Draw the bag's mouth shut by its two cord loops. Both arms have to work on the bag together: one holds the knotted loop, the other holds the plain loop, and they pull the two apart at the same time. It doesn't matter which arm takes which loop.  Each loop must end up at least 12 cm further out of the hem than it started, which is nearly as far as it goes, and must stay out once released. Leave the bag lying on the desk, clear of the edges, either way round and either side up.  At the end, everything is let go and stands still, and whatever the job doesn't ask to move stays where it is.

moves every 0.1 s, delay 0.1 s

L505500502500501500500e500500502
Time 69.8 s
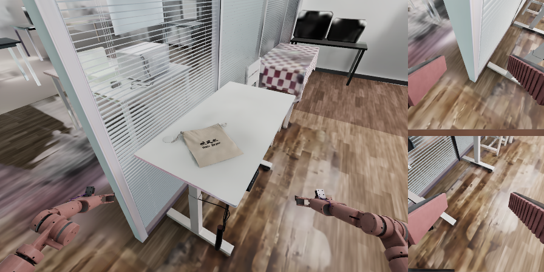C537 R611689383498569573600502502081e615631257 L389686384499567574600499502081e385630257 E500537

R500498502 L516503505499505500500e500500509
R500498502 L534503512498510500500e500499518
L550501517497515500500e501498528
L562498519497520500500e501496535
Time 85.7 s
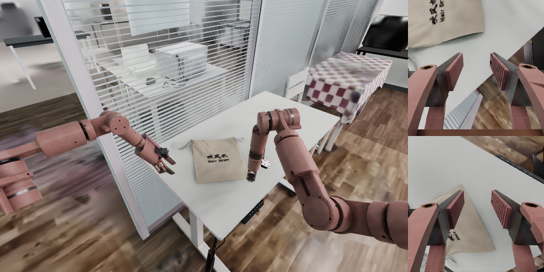C537 R549659386510596526469528409040e560591303 L467657395549585519501521402040e389582326 E500537

B510483513
B510483513
B510483512
B510483512
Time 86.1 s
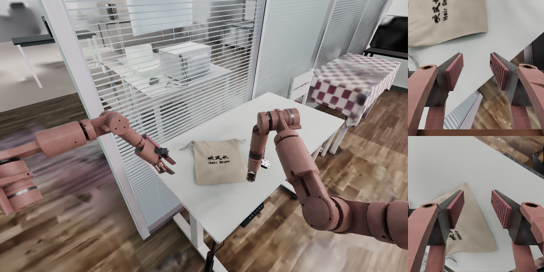C536 R548654389510596526469528409040e559586307 L466652397548585519502521402040e388577328 E500537

B510483513
B509482513
B509482513
B509482512
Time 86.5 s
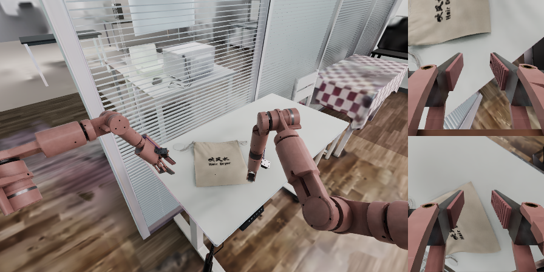C537 R548655388510596526469528409040e558588305 L465654396548585519502521402040e387578327 E500537

B510483512
B510483512
B510483513
B510483513
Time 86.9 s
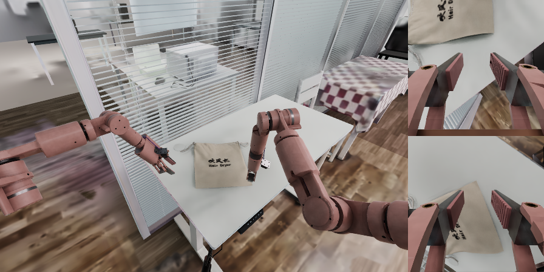C537 R550655387510596526470528409040e562588305 L468654395548585520502521402040e391578326 E500537

B510483513
B510483513
B510483512
B510483512
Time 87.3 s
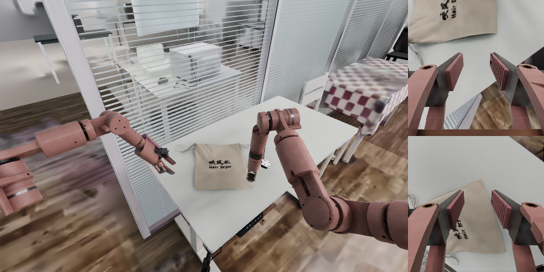C537 R550656386510596526469528409040e561588304 L468654395549585519501521402040e390579326 E500537

B509483512
B509482513
B509482513
B510482513
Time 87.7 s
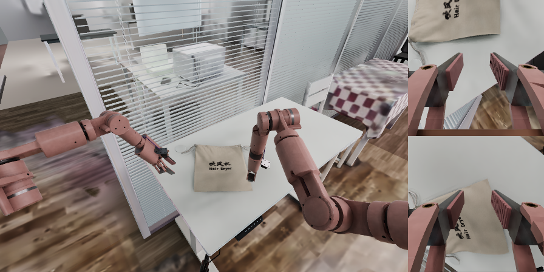C537 R550658392510596526469528409040e561590310 L468656400548585519502521402040e390581331 E500537

B510483513
B510483512
B510483512
B510483512
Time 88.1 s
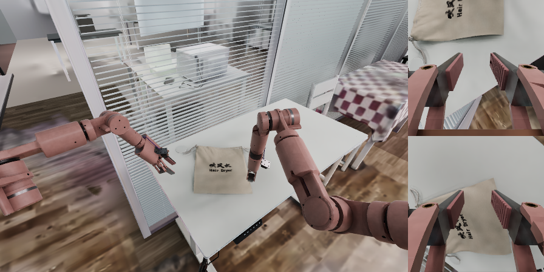C537 R551651385509596526470528409040e563583303 L469649392548585520502521402040e392574323 E500537

B510482513
B509482513
B509482513
B509483512
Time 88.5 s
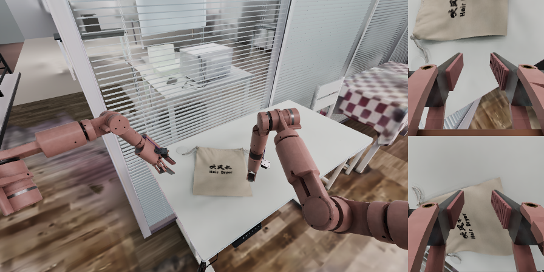C538 R551657381510596526470528409040e562590299 L469656389548585519502521402040e391580320 E500537

B510483512
B510483512
B510483513
B510483513
